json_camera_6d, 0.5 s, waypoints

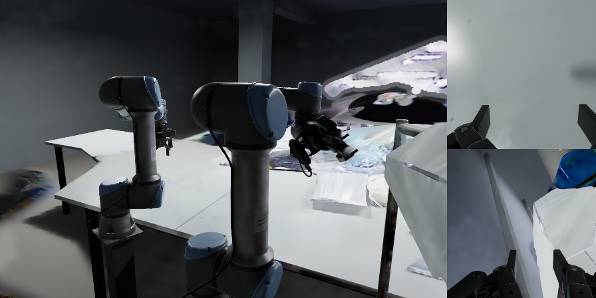R 297 -12 766, 12 16 -98, 56 81 20, 40. L -350 48 1795, 0 97 24, -68 18 -71, 88. Camera 674, 0 -97 -24
{"right": {"position": [0.297, -0.012, 0.766], "rotation": [-0.822, 0.569, -0.003, 0.557, 0.806, 0.201], "gripper": 0.040}, "left": {"position": [-0.350, 0.048, 1.795], "rotation": [0.733, 0.163, -0.661, -0.681, 0.177, -0.711], "gripper": 0.088}}

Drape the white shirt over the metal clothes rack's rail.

{"done": true}
